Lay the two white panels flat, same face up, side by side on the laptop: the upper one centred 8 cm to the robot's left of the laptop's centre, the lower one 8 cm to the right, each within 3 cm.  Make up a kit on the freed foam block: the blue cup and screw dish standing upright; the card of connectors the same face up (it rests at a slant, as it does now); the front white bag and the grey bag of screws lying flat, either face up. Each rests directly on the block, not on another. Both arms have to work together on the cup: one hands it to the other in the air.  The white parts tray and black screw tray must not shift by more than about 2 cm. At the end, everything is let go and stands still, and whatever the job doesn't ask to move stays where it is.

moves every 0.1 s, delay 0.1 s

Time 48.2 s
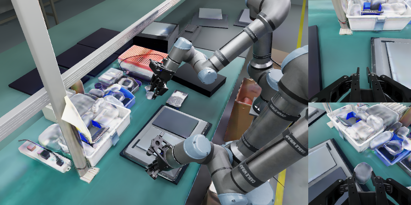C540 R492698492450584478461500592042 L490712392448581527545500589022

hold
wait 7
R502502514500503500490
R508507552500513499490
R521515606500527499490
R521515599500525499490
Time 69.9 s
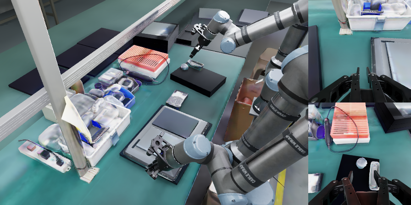C540 R553692588461588527549496587060 L490712392448581527545500589022

R360486437510464501500
R391490447508472501500
R354491412511461502500
R387494427509470502500
R415496442507477501500
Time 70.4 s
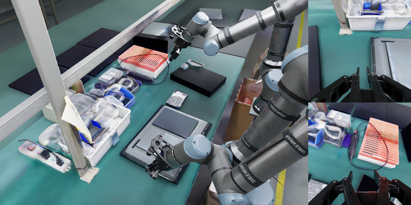C540 R516688572452586520518487598060 L490712392448581527545500589022

R389498407509469502500
R414499424507475502500
R378503372511463503500
R404504394509470503500
R428504417507477502500
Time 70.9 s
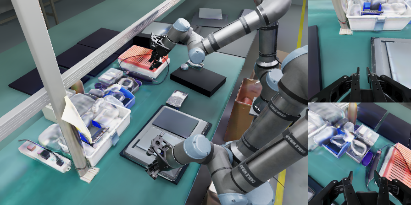C540 R485687546446583512488479597060 L490712392448581527545500589022

R413509377509469504500
R434508402507476503500
R414514348510465505500
R435512377508472504500
R453510405506479503500
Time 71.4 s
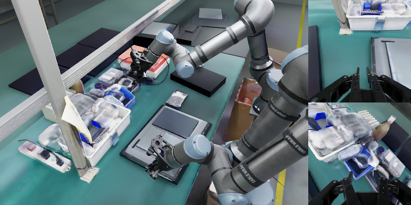C540 R461690512441581502461470587060 L490712392448581527545500589022

R449516372508473505500
R463513401506480504500
R457519360508472505500
R469515390506478504500
R471519369507475505500
